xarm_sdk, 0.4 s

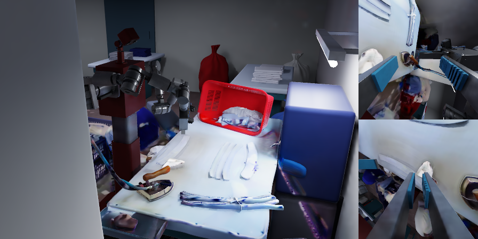R 421 -97 247, -15 40 -91, 31 -85 -42, 12. L 401 10 280, 31 -85 -43, 15 -40 90, 73. Camera 953 -1612 899, -32 88 -34, 94 34 0
right.set_servo_cartesian([420.7, -97.4, 247.1, -155.0, 0.2, 20.1])
right.set_gripper_position(134)
left.set_servo_cartesian([400.8, 9.9, 279.7, 115.3, 0.1, 20.0])
left.set_gripper_position(840)

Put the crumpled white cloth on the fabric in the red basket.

right.set_servo_cartesian([420.9, -97.7, 247.1, -155.0, 0.2, 20.1])
right.set_gripper_position(42)
left.set_servo_cartesian([401.1, 10.0, 279.7, 115.3, 0.0, 20.0])
left.set_gripper_position(849)
